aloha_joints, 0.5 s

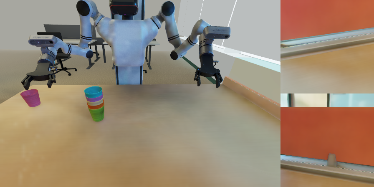R joints -10 121 -56 -105 -104 -60 118, 422 -321 225, 92 26 -28, 28 -96 3, 64. L joints -9 -114 46 116 130 89 -151, 421 327 228, 79 -21 -58, -26 -97 0, 64. Camera 857 25 424, -87 6 -48, 6 100 2
[-0.164, -1.984, 0.808, 2.020, 2.270, 1.558, -2.635, 1.00, -0.167, 2.106, -0.983, -1.829, -1.812, -1.054, 2.052, 1.00]

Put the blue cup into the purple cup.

[-0.164, -1.984, 0.808, 2.020, 2.270, 1.558, -2.635, 1.00, -0.177, 1.863, -1.063, -1.980, -1.858, -1.227, 2.240, 0.54]
